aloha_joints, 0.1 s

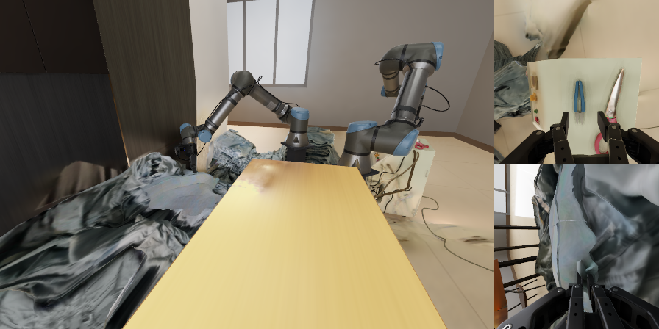R joints -98 -147 -83 -48 135 -9, 689 -273 460, 4 71 -71, -3 -71 -71, 10. L joints 116 -127 -78 -62 89 -16, -715 35 634, -8 0 -100, -67 74 5, 48. Camera 874 908 975, -37 -85 -38, -91 40 0
[2.024, -2.216, -1.360, -1.084, 1.545, -0.277, 0.55, -1.718, -2.559, -1.444, -0.840, 2.363, -0.165, 0.12]

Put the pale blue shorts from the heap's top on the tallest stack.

[2.024, -2.216, -1.360, -1.084, 1.545, -0.277, 0.55, -1.718, -2.556, -1.442, -0.843, 2.363, -0.165, 0.00]
